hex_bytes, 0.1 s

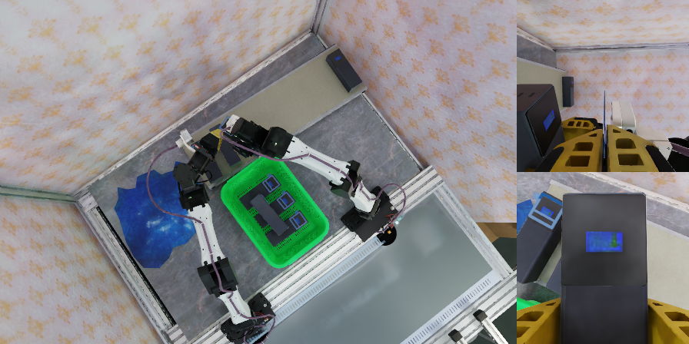R -48 1214 272, -39 88 26, 55 0 83, 55. L -125 1139 272, 54 2 84, 3 -100 0, 1. Camera 1424, 0 99 13, 100 0 0

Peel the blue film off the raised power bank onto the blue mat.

800800800800800800DB57FD7E980380B8027F5FFF
